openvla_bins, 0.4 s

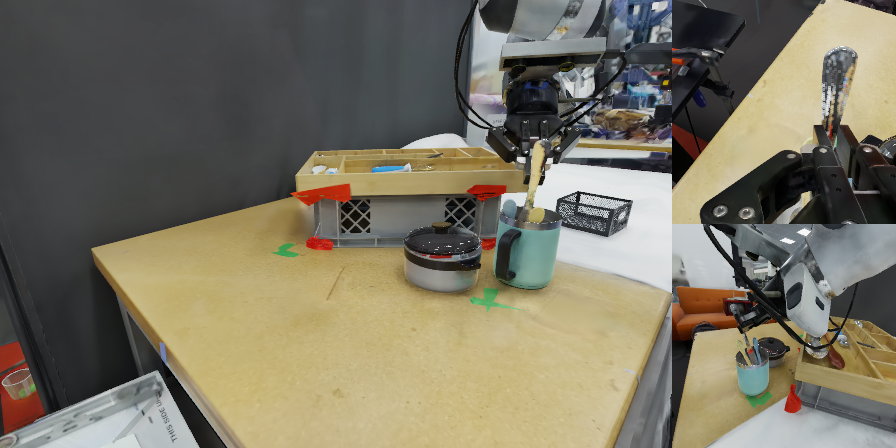R 288 -72 533, -24 84 -49, -94 -8 32, 13. Camera 304, -4 -94 -34

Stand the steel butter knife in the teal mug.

128 128 128 128 128 128 1
